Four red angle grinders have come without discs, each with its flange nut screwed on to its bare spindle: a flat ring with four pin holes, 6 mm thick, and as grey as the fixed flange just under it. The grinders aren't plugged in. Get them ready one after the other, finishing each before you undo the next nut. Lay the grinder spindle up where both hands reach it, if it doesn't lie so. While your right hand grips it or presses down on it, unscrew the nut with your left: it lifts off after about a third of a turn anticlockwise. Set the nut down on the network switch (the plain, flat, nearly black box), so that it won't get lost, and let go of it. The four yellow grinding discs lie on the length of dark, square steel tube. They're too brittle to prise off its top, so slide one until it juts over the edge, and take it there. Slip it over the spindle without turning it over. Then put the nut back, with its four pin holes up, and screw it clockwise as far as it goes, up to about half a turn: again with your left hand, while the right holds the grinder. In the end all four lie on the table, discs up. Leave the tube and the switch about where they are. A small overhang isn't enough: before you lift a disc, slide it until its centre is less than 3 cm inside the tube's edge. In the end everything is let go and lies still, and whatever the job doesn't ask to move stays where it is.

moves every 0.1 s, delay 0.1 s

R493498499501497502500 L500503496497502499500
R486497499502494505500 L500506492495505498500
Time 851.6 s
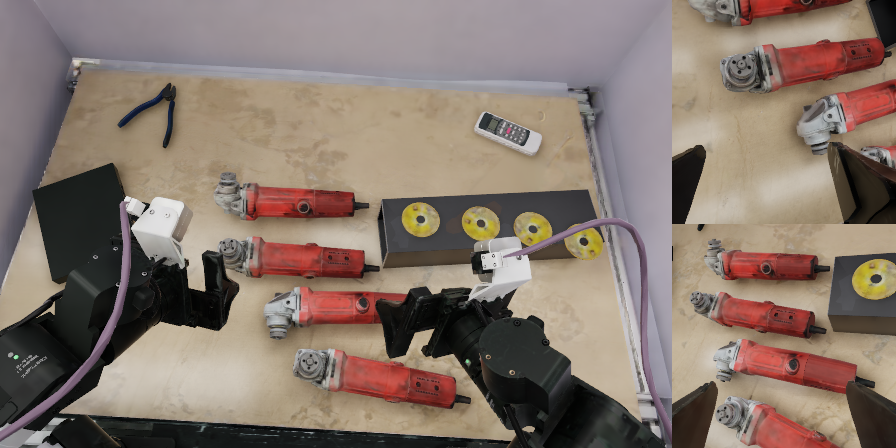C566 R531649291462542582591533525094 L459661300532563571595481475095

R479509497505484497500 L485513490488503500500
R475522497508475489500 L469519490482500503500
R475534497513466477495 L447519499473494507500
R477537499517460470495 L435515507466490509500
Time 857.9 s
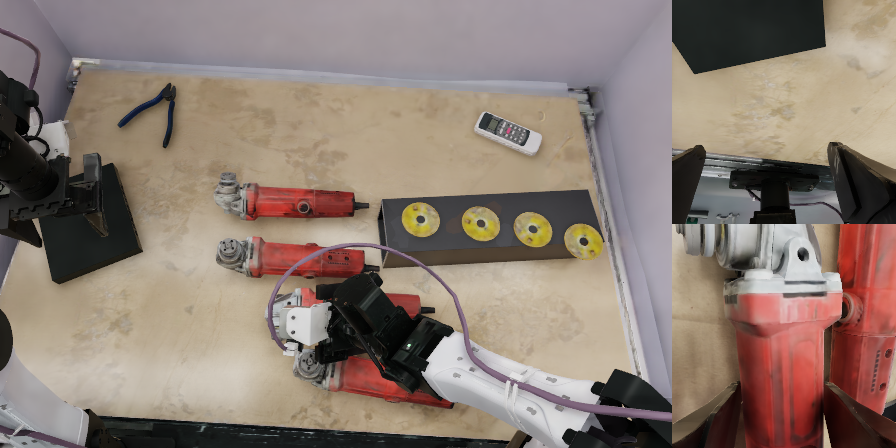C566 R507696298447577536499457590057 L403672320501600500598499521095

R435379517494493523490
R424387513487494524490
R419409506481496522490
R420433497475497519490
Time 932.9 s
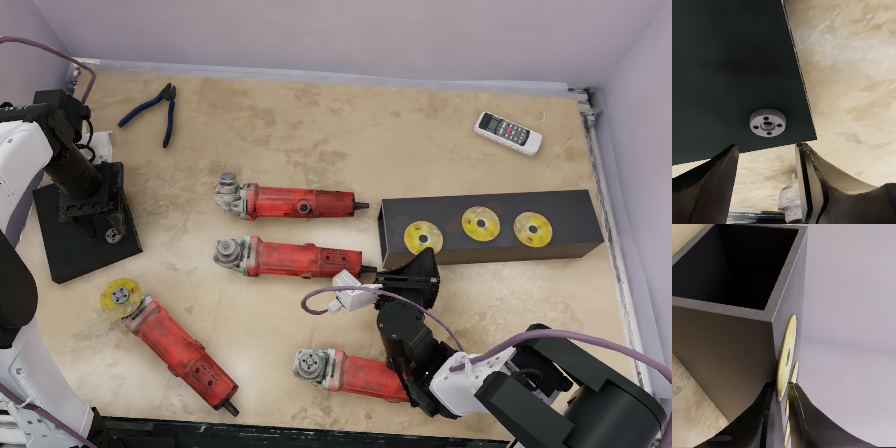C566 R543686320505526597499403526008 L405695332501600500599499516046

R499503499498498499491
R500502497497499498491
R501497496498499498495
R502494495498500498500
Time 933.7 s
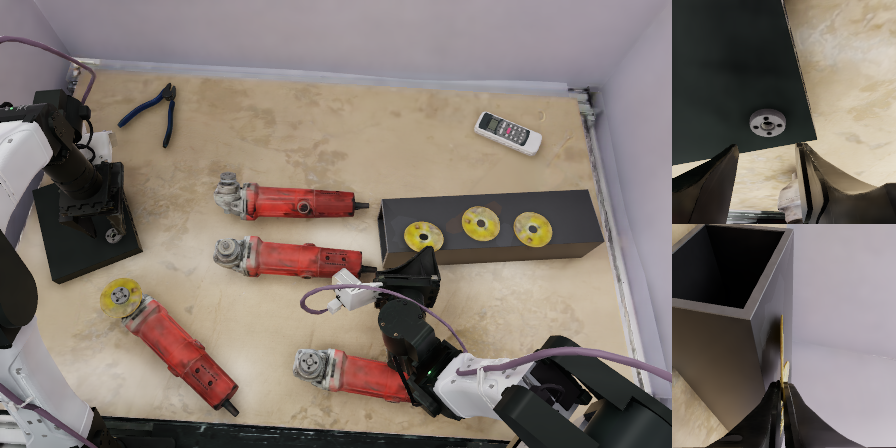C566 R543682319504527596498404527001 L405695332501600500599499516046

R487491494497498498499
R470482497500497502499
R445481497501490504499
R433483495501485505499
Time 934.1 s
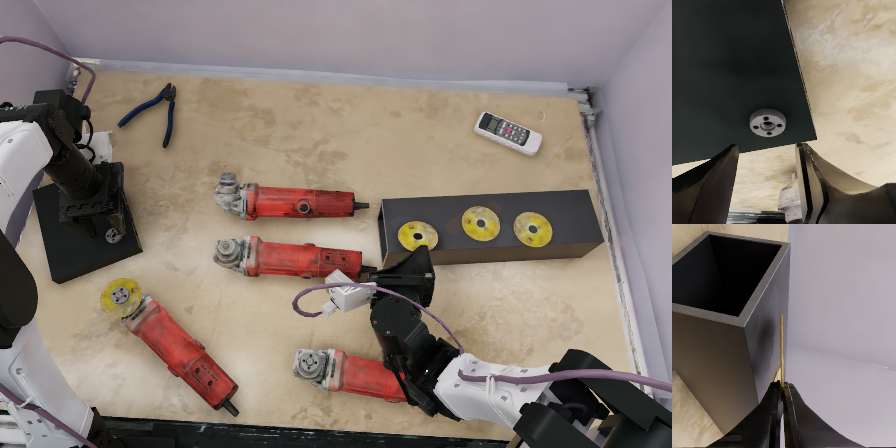C566 R534678320498527596497404527001 L405695332501600500599499516046

R429493492499481503499
R427503491497478499499
R424506491497476498499
R421504491498474497499
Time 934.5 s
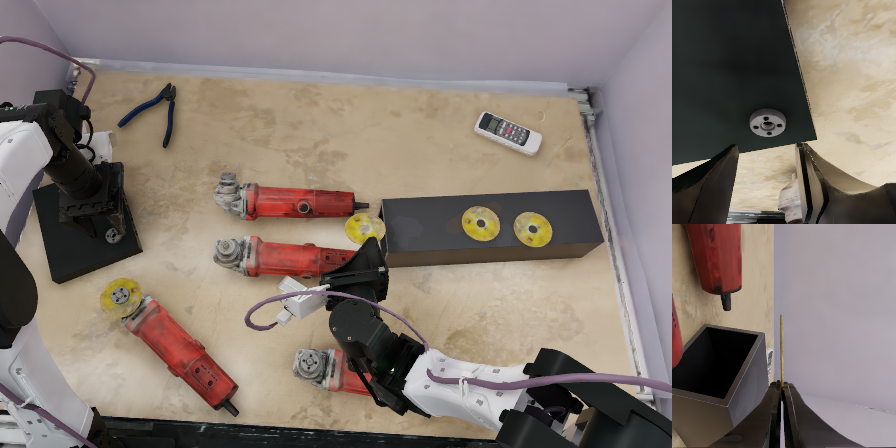C566 R512676320479526594495403525001 L405695332501600500599499516046

R420502490498473497499
R419501489498473497499
R422501490499474497499
R424502490500476496499
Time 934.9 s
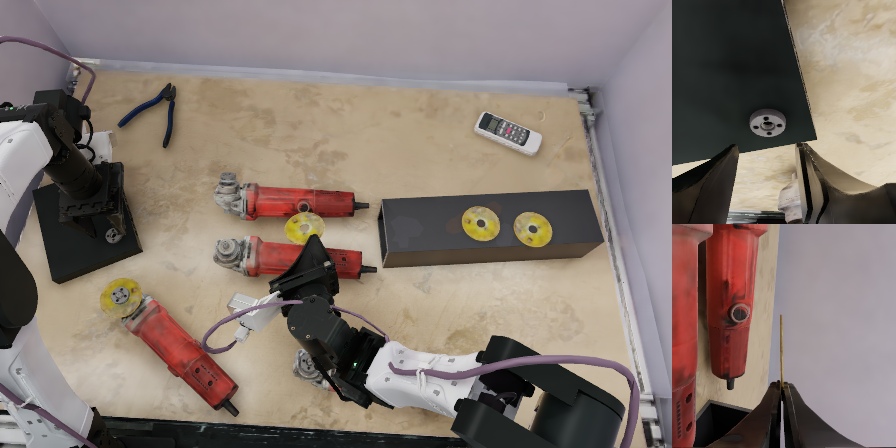C566 R486675321454526585489403523001 L405695332501600500599499516046

R431503491501480497499
R435502492501484498499
R450507492501489499499
R463512491500493499499
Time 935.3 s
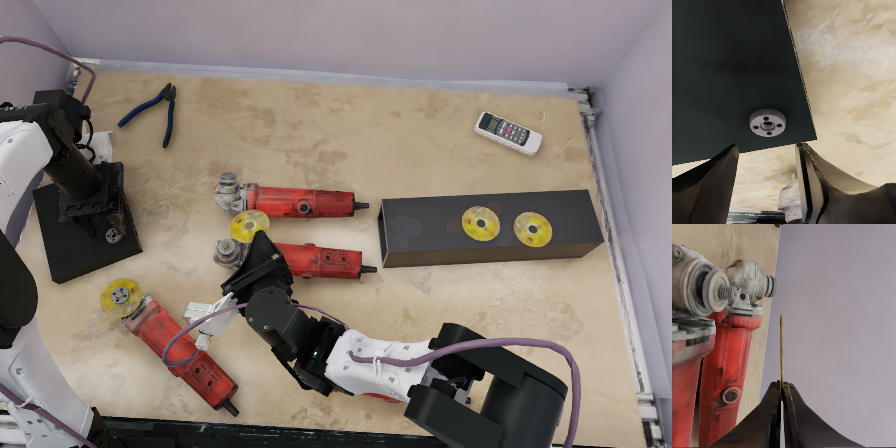C566 R469675321444524579486403520001 L405695332501600500599499516046

R479517490499496497499
R488517489499497498499
R491509490
R492504490
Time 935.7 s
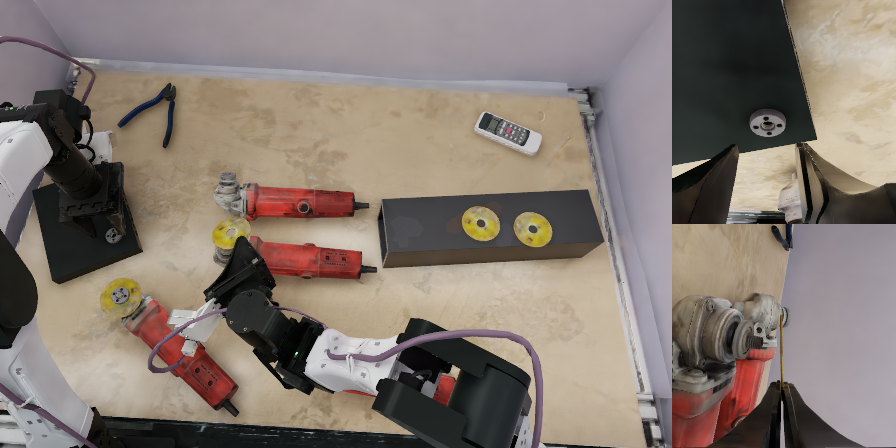C566 R465682320443528577481404521001 L405695332501600500599499516046

R492501490
R492499490
R493497492
R495496494
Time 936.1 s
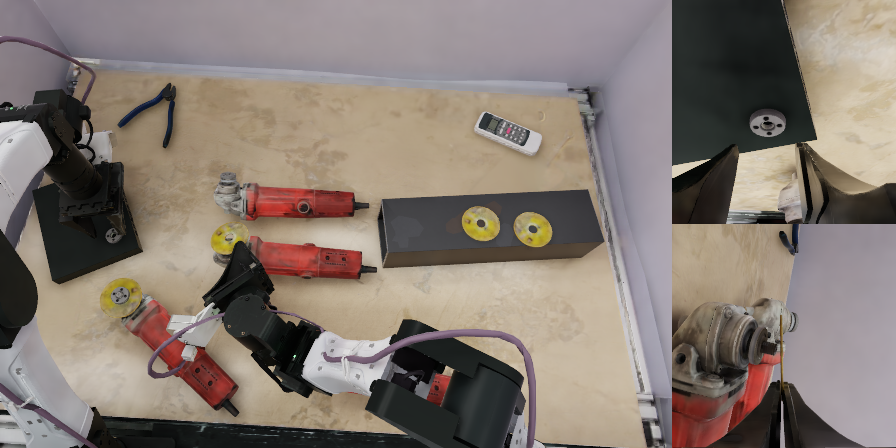C566 R464683319442528576481404521001 L405695332501600500599499516046

R495495495
R496495495
R496496495
R496496495
R498497497
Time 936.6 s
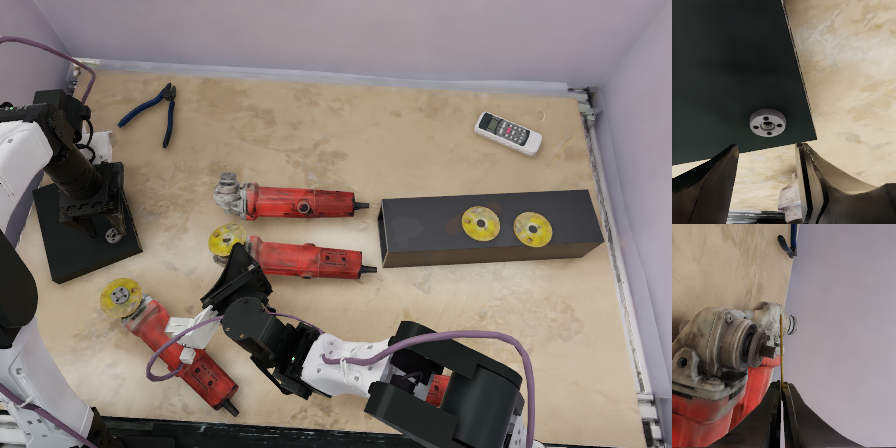C566 R463682318441527576482404520001 L405695332501600500599499516046

hold
R501499501
R501500502
hold
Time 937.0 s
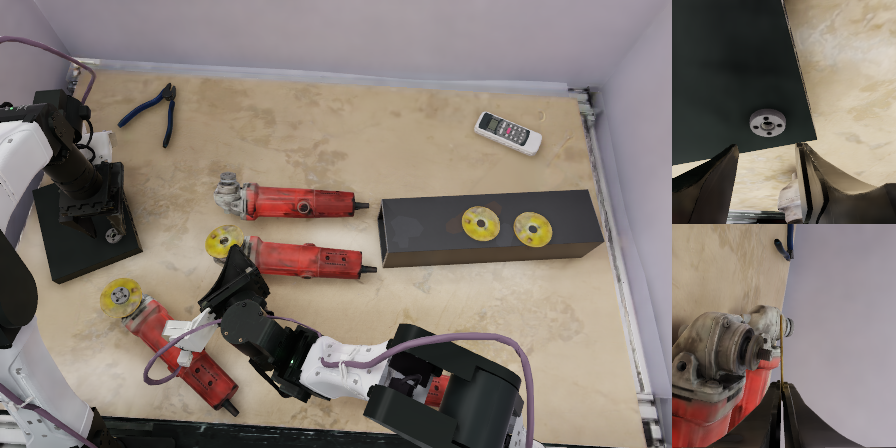C566 R463682317441526576482404520001 L405695332501600500599499516046

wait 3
R501500499
hold
R501501498
R501503498
R501504498
R500505498
R501507497
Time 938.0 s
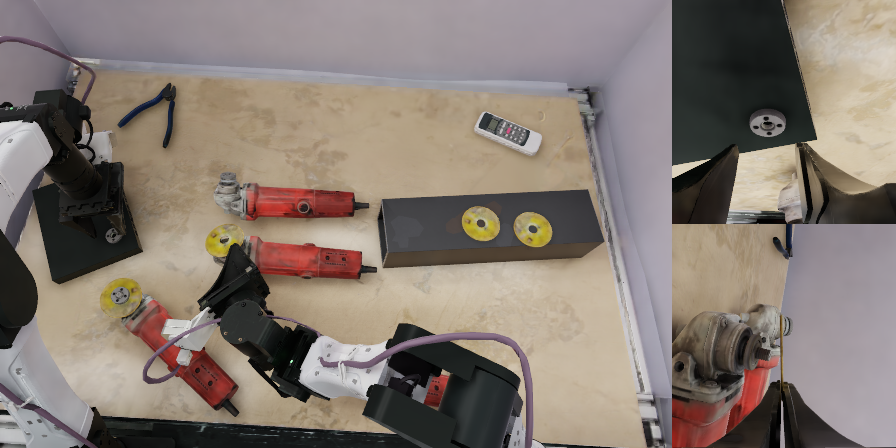C566 R463682318441526577483403520001 L405695332501600499599499516046

R501508497
R502509496
R502511496
R502511496
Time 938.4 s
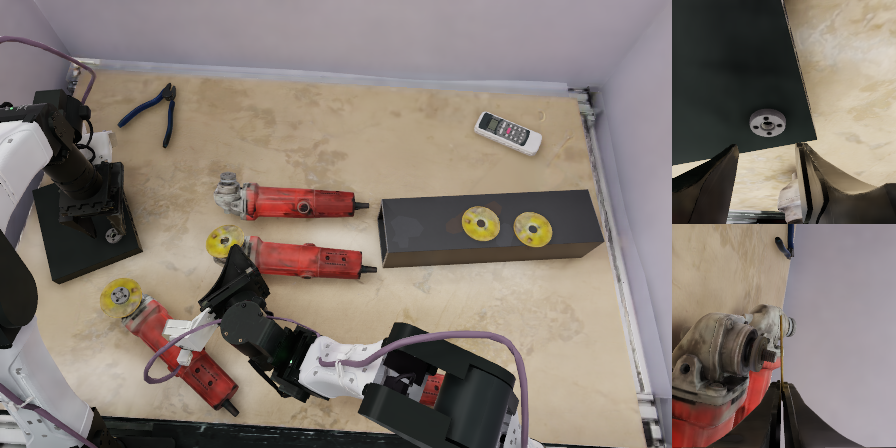C566 R462683318441526577483403519001 L405695332501600499599499516046

R503512496
R503510495
R503508495
R504508495
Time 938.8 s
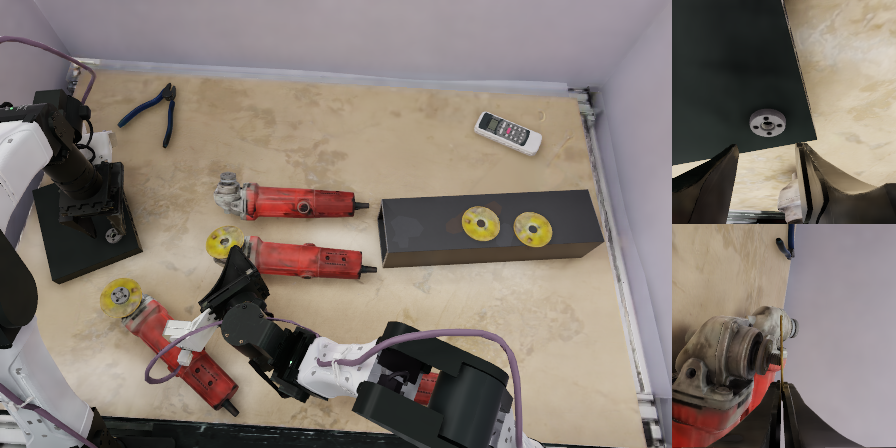C566 R462684318441525577484403519001 L405695332501600499599499516046

R504508495
R504508496
R504507496
R502504498
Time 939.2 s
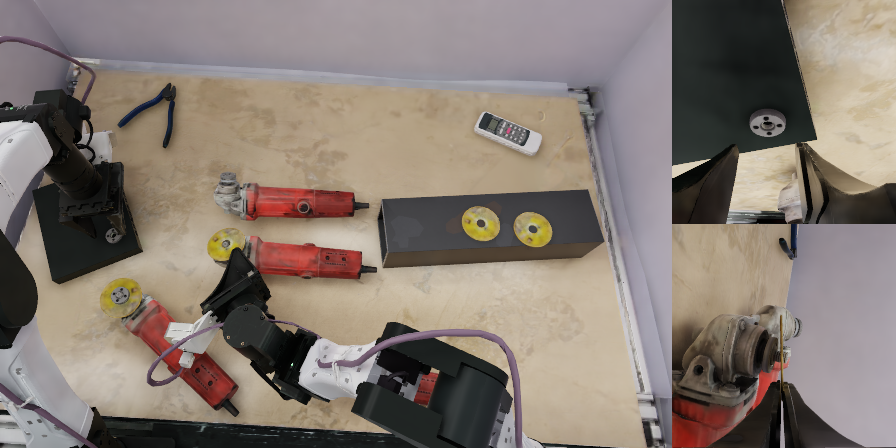C566 R463686317441526577483403520001 L405695332501600499599499516046

R501502499
R501502499
R501502499
R501502499
R500502499
R500502499
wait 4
R500502500499500498525
R501502500499500498525
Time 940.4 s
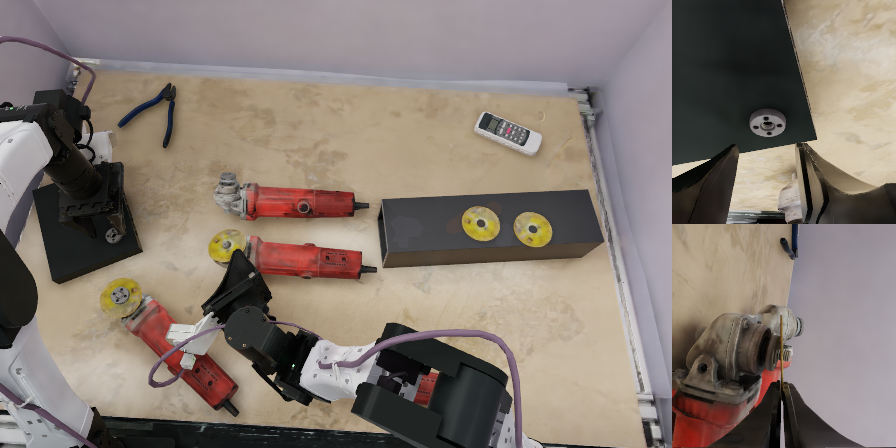C566 R463686317441527576483404520013 L405695332501600499599499516046

R500501500499500499522
R500497501
R500495502
R499495502
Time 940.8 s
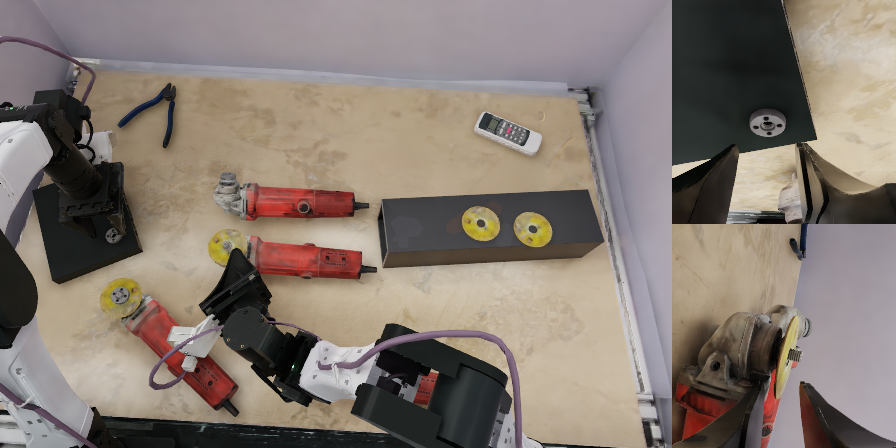C566 R463687316442529576481404521025 L405695332501600499599499516046

R500495502
R501493500
R503491498502501502500
R518510485496498493500
R532527473491495484500
R552528471475498484509 L500500501
R561522475461502488509 L500501502501500500500
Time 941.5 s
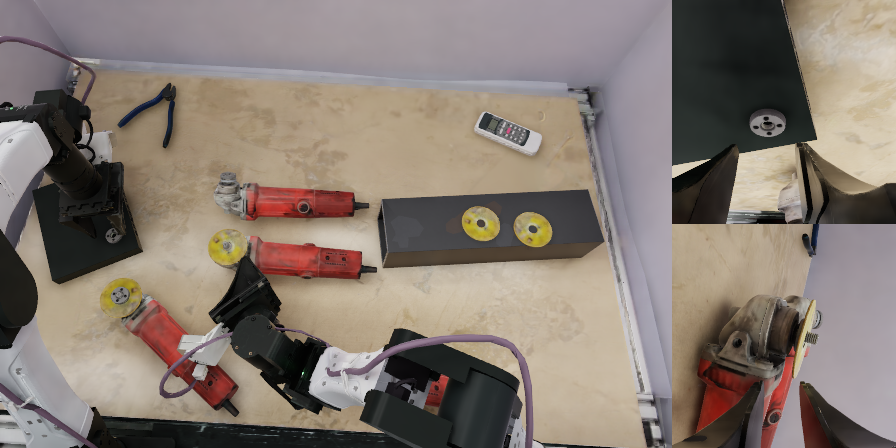C566 R472694310444540572470409528028 L405695332501600499599499516046

R561502485451510498536 L500504503
R563491492445515504530 L500506503
R566496497442519504531 L500509502
R564502495440518503511 L500512502
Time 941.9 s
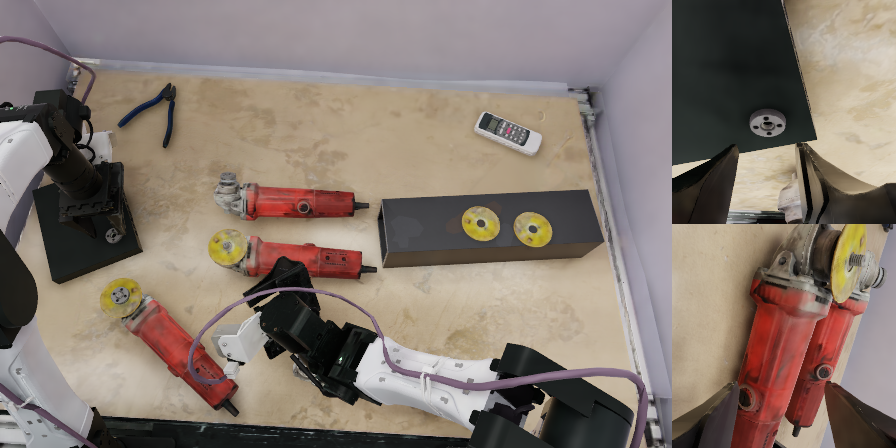C566 R489688310449565557481427566066 L405695332501600500599499516046

R556498504449517505508 L500514502
R549492513458516507500 L500515502
R538496508471511506500 L500514502
R528503501481505504500 L500514501
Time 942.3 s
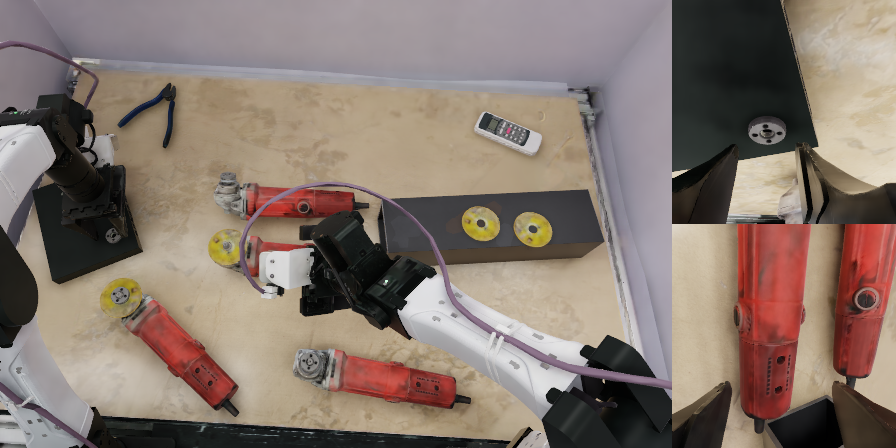C566 R507685318454579540504457590073 L405698332501600499599499516046

R515511491487500502500 L500511502
R506512487490497501500 L500509502
R503509489493497501500 L500507503
R503507492495498500500 L500506503
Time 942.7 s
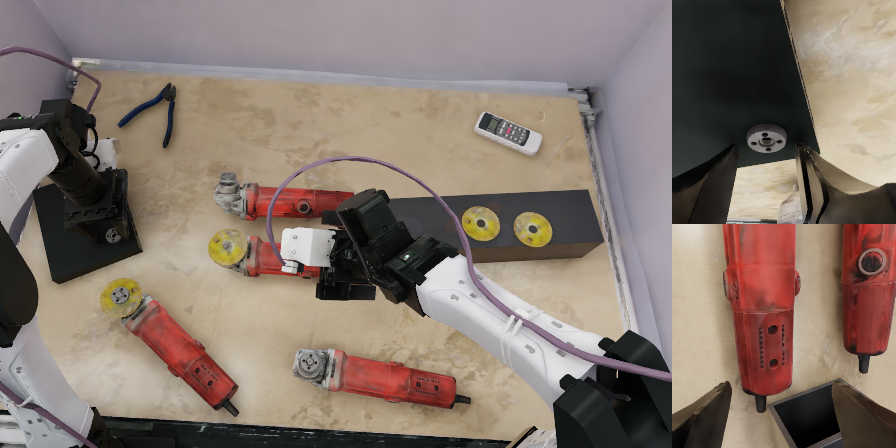C566 R510687317453582534506465593073 L406699331501600499599499516046

R502506493495498500500 L500505503
R503505494496498500500 L500505502
R503505495496499500500 L500505502
R502504495496498501500 L500504501
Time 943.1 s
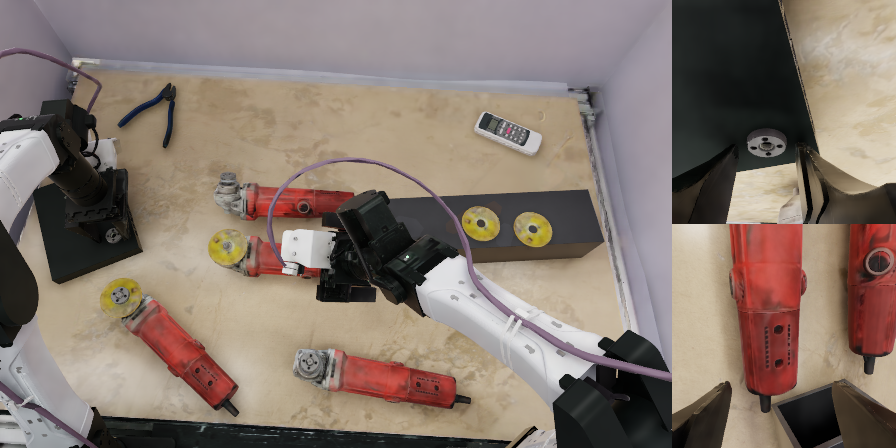C566 R510688317453582533506466594073 L405700332501600500599499516046

R502504495497498500500 L500502501
R502504496
R502503499
hold
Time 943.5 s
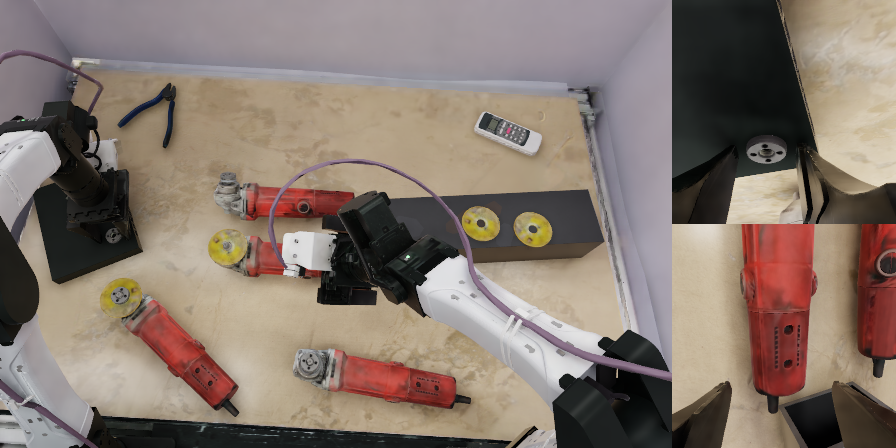C566 R510689315452583530505469595073 L405701332501600500599499516046

hold
hold
hold
hold
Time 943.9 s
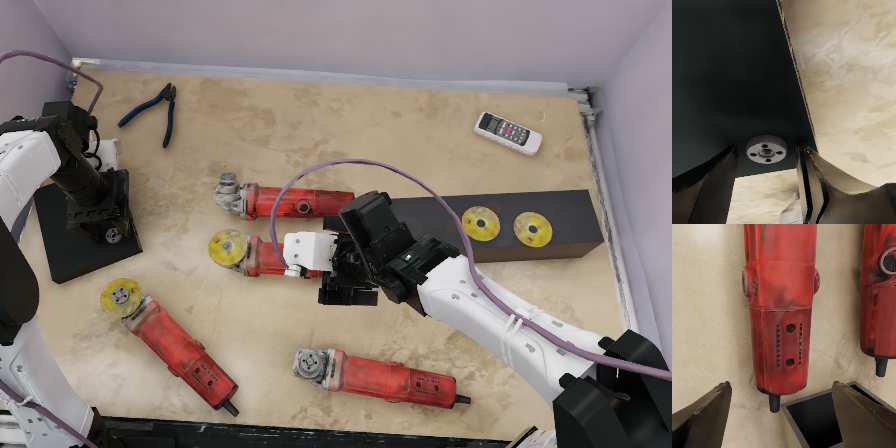C566 R510689315452583530505469595073 L405701332501600500599499516046

L500499499499500500460
L500499499499500500460
L500499499499500500467
L500499499500500500474
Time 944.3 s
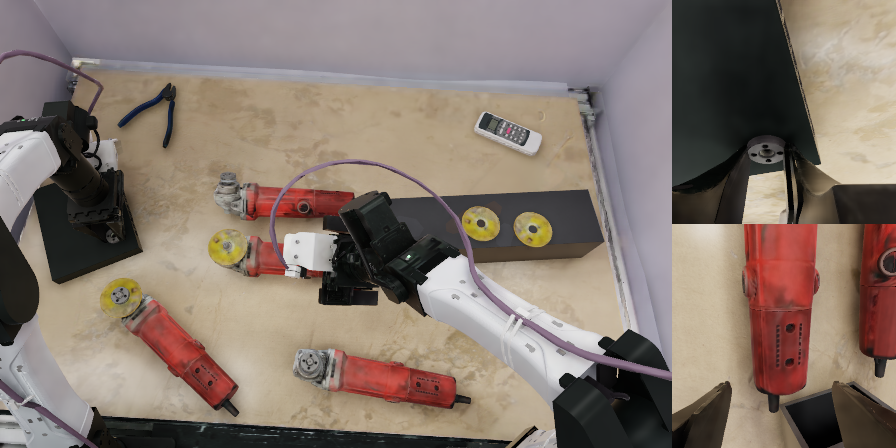C566 R510689315452583530504468595073 L405701332501600500599499516027

L500499500500500500474
L500499500500500500474
R497501505501501502500 L501496496498500500490
R494502509503500503500 L501492492496500499490
R494510512503500503500 L508482494497499500490
R495518514503500503500 L514472496499497500490
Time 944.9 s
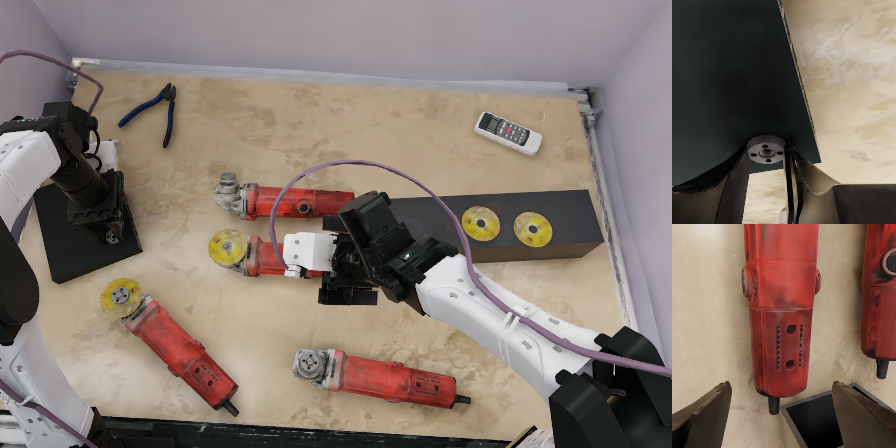C566 R510690316452583530504468595073 L406700330501600497599499516027

R498526512 L532466499501483501490
R500531509500500501500 L548462499503470501490
R499524508 L560459496504457502490
R497516507501500502500 L563456495505448502490
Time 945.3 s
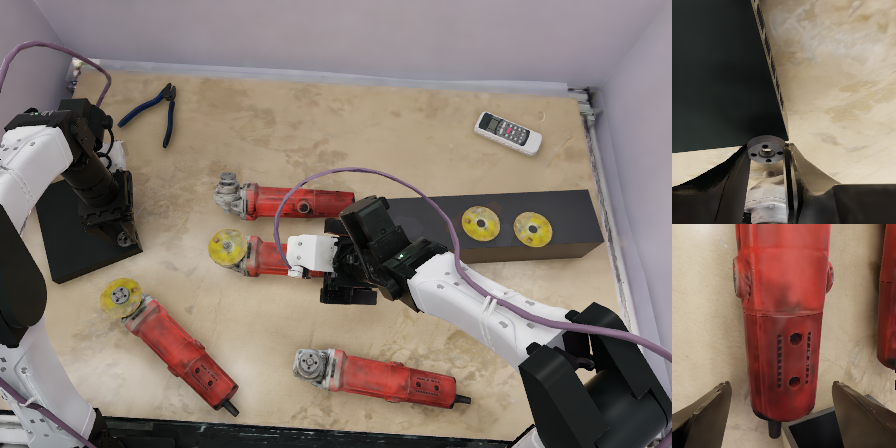C566 R511700318454584528505470595073 L417695329501600495594501534027

R496506506502499502500 L563459491504442502490
R496500505502499503500 L562465487501439501490
R496498504502499503500 L561470487500438500490
R496497503502500503500 L561471489500438500490
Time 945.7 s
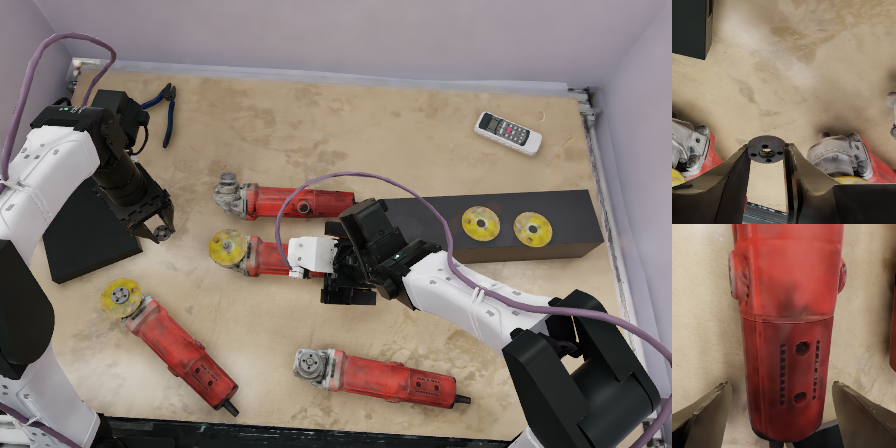C566 R511702319454584529504470595073 L437686326500600498566501575027

R497498503 L559473494503444500490
R497498502 L557475499505451499490
R497498501501500502460 L541487499504465499490
R498498501501500501460 L525497498503476499490
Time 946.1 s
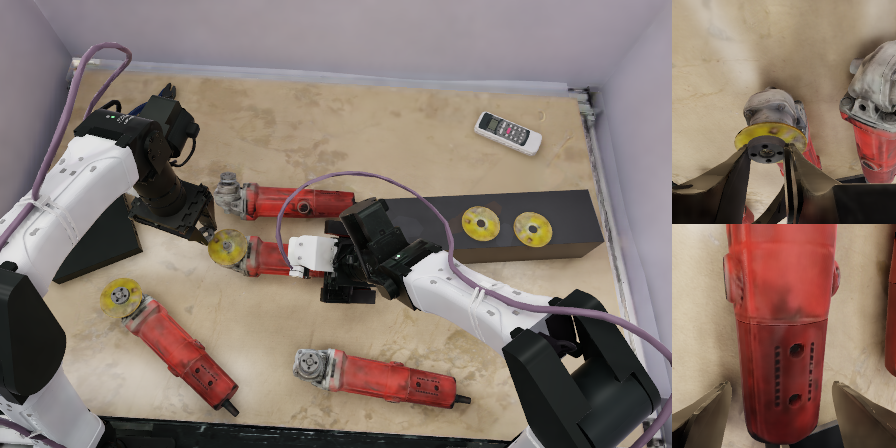C566 R511702319453583530505469595063 L456682324501600499528500596027

R499498500500500501460 L510503498502485500490
R499498500501500500460 L503504498502491501490
R499498500501500500460 L502500500503495500490
R499498500501500500460 L503498501504498500490
